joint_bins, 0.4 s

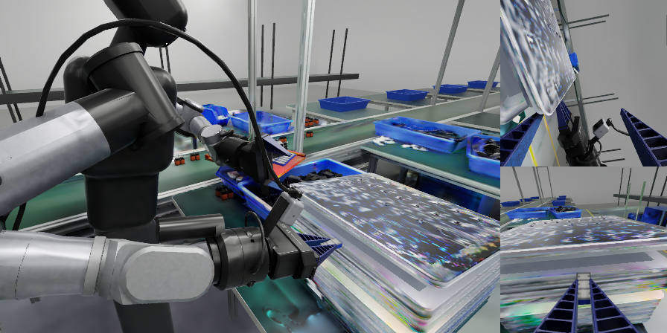R joints 59 -30 -20 -134 -15 -10 -60, 258 -438 222, 98 -13 -13, -13 -99 0, 17. L joints -68 26 -79 -105 127 -17 76, 289 -277 298, 21 -98 3, -16 -1 99, 103. Camera -85 -690 556, 50 77 -40, 84 -54 0

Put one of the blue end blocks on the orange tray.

138 119 128 136 128 106 132 6 128 128 128 128 128 128 128 255
